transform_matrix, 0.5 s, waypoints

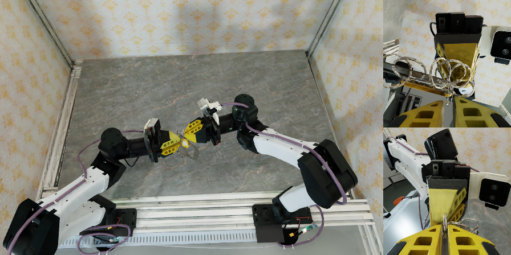R 198 11 262, -25 97 0, 90 24 -36, 3. L 179 47 253, 12 -99 3, 34 7 94, 7. Camera -170 -3 975, 48 0 -88, -3 -100 -2
right matrix: 0.350 0.902 -0.254 0.198 0.092 0.236 0.967 0.011 0.932 -0.362 0.000 0.262; gripper: 0.003
left matrix: 0.933 0.337 0.124 0.179 0.107 0.068 -0.992 0.047 -0.343 0.939 0.028 0.253; gripper: 0.007

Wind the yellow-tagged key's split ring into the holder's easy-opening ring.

right matrix: 0.347 0.903 -0.253 0.198 0.094 0.235 0.968 0.011 0.933 -0.360 -0.004 0.260; gripper: 0.000
left matrix: 0.939 0.319 0.128 0.181 0.107 0.083 -0.991 0.047 -0.326 0.944 0.044 0.255
